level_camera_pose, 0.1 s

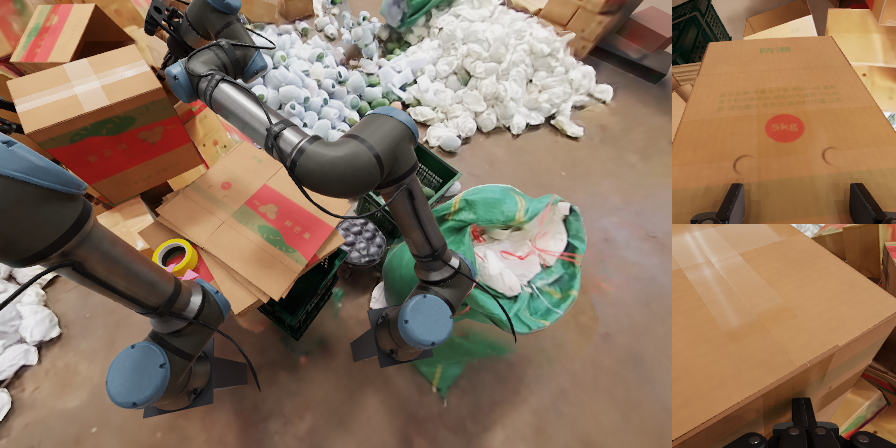R -433 523 724, -74 68 5, -4 -12 99, 0. L -697 532 534, 40 81 43, -59 -13 80, 70. Camera 1569, 8 87 48, 100 -9 0
R392631431426568505496488599000 L326633384540581543441487580070

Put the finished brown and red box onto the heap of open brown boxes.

R388632431426566506497487599000 L322633386540581544443485580070
